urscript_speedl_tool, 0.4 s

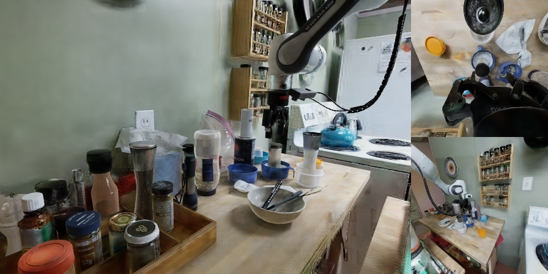R 257 160 828, -1 100 4, -70 2 -72, 84. Camera 317, 0 19 98, 100 -1 0

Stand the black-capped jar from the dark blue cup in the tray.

speedl(in_tool([-0.001, -0.030, 0.012, 0.00, 0.03, 0.00]), a=5)
rq_move(0)
